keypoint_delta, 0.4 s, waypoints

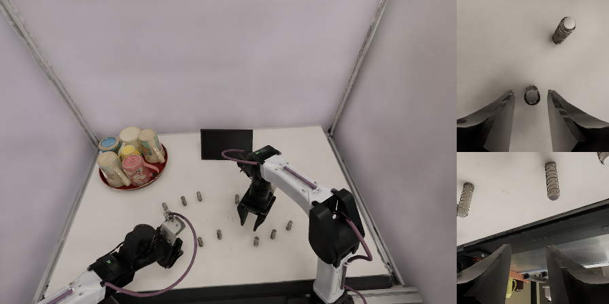R 47 730 338, -9 98 -20, 89 -1 -46, 39. L -194 803 289, 51 65 56, 75 -2 -66, 36. Camera 859, -2 75 66, 100 3 0

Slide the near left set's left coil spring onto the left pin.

R575488483513503530512507549 L498481499504500498498499504
